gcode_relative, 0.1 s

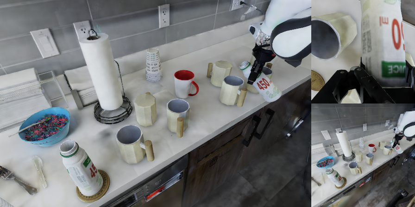R 515 -132 122, 18 -20 -96, -39 89 -25, 55. Camera 187 505 521, 67 -36 -65, -51 -86 -5

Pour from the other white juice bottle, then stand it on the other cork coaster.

G91 G1 X-3.0 Y-11.3 Z2.4 A1.7 B-1.2 C-3.3 S15.2
